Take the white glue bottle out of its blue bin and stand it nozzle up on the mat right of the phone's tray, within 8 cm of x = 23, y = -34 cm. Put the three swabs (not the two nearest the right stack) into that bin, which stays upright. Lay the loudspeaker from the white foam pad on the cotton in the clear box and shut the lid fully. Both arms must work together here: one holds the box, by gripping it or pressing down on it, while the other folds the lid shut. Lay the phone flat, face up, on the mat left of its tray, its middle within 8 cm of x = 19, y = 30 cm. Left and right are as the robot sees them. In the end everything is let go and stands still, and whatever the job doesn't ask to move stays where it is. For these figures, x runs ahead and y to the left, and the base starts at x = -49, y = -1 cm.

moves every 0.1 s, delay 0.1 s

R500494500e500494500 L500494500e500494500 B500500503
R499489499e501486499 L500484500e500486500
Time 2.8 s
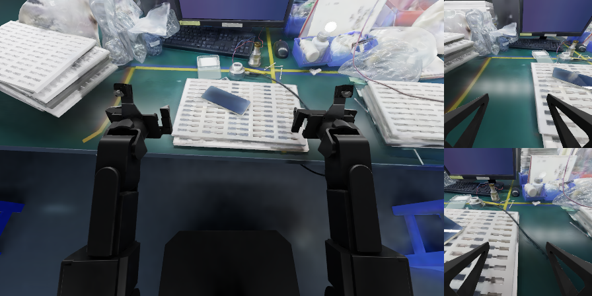C561 R569597338504537593600500496099e576608221 L454594339503534594600501496099e439607223

R499482499e501480499 L500477500e500480500
R499476499e500474499 L500472500e500474500
R499471499e500470499 L500468500e500470500
R499468499e501466499 L500465500e500466500
R499463499e501462499 L500461500e500462500
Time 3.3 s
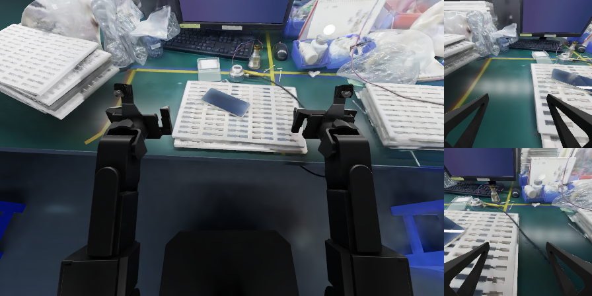C560 R563598338503539592600500497099e572608222 L448594337502535593600501498099e435607222

R498458500e500458499 L501455501e501458499
R499455501e500454499 L501452502e501454499
R500456501e500450497 L501452502503501500500e501450497
R500456501e500446495 L501454501e501446494
R500456501e500442493 L500455501e501442492
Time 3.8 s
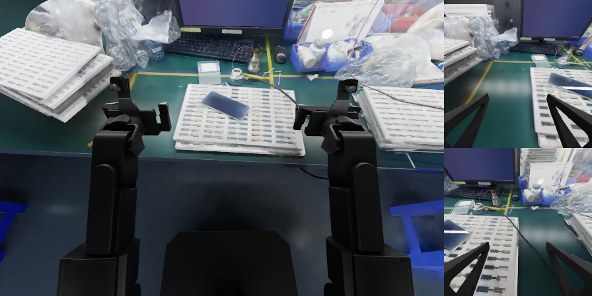C561 R566593336503539592600501496099e575608222 L451589335502536593600500498099e438607222

R500456501e499438492 L500454501e501438490
R499456501e498434489 L501453501e502434489
R499464501e498437487 L501460501e503438486
R498470501e497440486 L501468501e504441484
R498470500e497436484 L500467500e504437482
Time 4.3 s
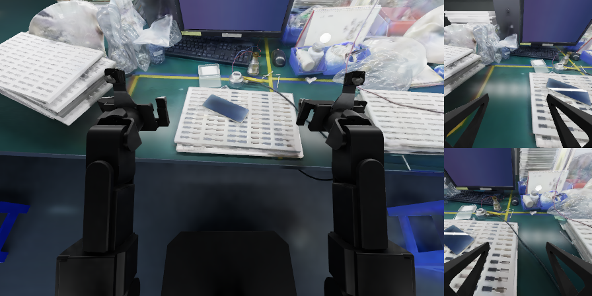C560 R565587337503538593600500497099e575606224 L450583335501534594600500499099e436605223

R498474499e497439484 L499472500e504440483
R498469500e497435484 L500467500e504436483
R498473499e497438484 L499470500e504439483
R498468500e497434484 L500466500e504435482
R499471500e497437484 L499469500e504438482
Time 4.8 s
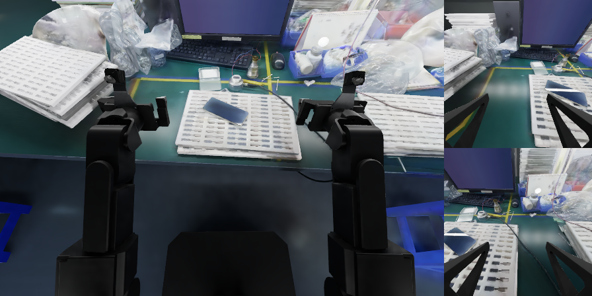C560 R564593339504538592600501496099e573612227 L449589339502535594600500498099e434611227

R499474500e497440484 L500471500e505441482
R499470500e497436484 L499468500e504437482
R499474499e497439484 L499472500e504440483
R499470499e497435484 L500467500e504436483
R499473499e497438484 L499470500e504439483
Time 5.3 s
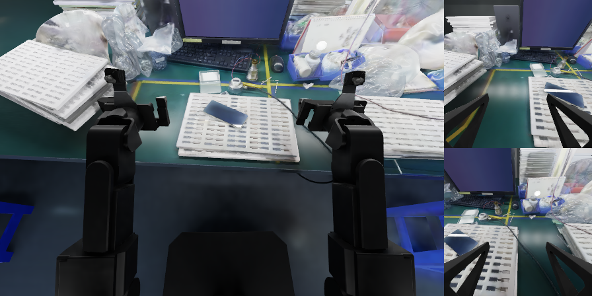C560 R570589339503538592600500496099e580607226 L455585338502535594600500498099e441607226

R499468500e497434484 L500466500e504435482
R499471500e497437484 L499469500e504438482
R498473500e496440484 L500471500e505441482
R499477500e496443484 L500475500e504444482
R499481499e496446484 L499479500e504447483
